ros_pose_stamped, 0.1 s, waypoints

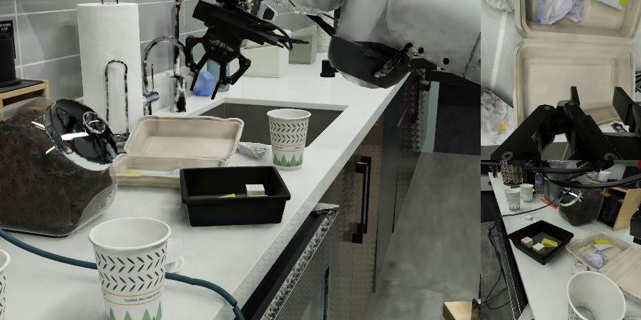R 688 487 160, 11 36 -93, 6 93 37, 42. Camera -614 445 385, 96 -2 -28, -2 -100 0
pose: {position: {x: 0.6879, y: 0.4874, z: 0.1600}, orientation: {x: 0.042, y: 0.980, z: 0.187, w: 0.047}}
gripper: {position: 0.0419}

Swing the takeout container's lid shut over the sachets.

pose: {position: {x: 0.7014, y: 0.4723, z: 0.1614}, orientation: {x: 0.044, y: 0.980, z: 0.186, w: 0.051}}
gripper: {position: 0.0418}
